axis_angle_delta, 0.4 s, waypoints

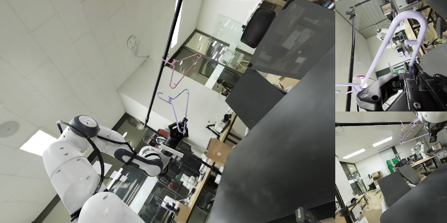R 579 83 416, 56 -83 -4, 32 25 -91, 7. Camera -54 -561 353, 68 71 19, 47 -23 -85

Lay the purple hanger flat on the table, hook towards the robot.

position: 0.1 -5.4 -11.2; rotation: 0.60 -0.52 -0.61 31.2; gripper: 0.0
